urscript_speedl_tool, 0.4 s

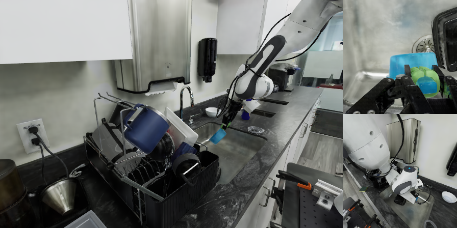R 301 389 868, -17 97 16, -66 1 -75, 35. Camera 472, 0 34 94, 100 1 0

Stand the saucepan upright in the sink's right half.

speedl(in_tool([-0.039, -0.064, 0.089, -0.01, -0.19, -0.03]), a=5)
rq_move(254)
